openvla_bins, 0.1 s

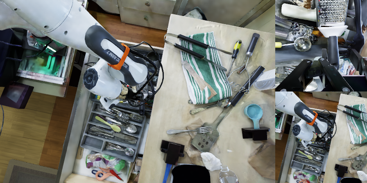R -2 42 818, 44 25 86, 89 -5 -44, 46. Camera 750, 0 -11 -99

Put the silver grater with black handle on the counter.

128 128 128 128 129 129 136
